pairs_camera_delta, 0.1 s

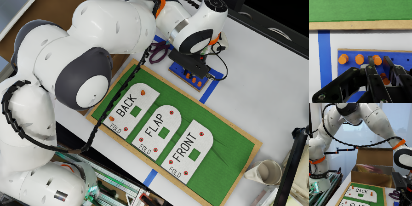R 131 -113 1065, -11 47 88, -80 -57 20, 21. Camera 1051, -5 -28 -96

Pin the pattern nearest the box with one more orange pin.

position x=+3 y=+0 z=+3 rotation rx=+0.1 ry=+0.4 rz=+0.3 grip=-1
